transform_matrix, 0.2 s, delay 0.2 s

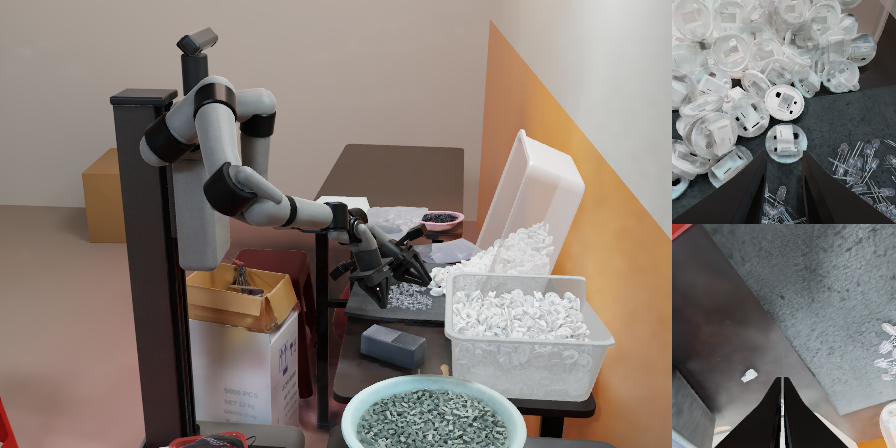R 427 -148 52, 32 -11 -94, 49 87 6, 1. L 527 15 40, 81 -22 -54, -24 -97 4, 23. Camera 471 -1757 830, -9 94 -34, 100 9 0
right matrix: -0.809 0.492 0.322 0.427 0.483 0.868 -0.113 -0.148 -0.335 0.064 -0.940 0.052; gripper: 0.001
left matrix: 0.533 -0.244 0.810 0.527 -0.103 -0.969 -0.225 0.015 0.840 0.037 -0.542 0.040; gripper: 0.023

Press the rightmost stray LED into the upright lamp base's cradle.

right matrix: -0.868 0.335 0.366 0.421 0.305 0.942 -0.141 -0.154 -0.392 -0.011 -0.920 0.061; gripper: 0.000
left matrix: 0.538 -0.243 0.807 0.528 -0.104 -0.969 -0.223 0.016 0.837 0.036 -0.546 0.035; gripper: 0.024
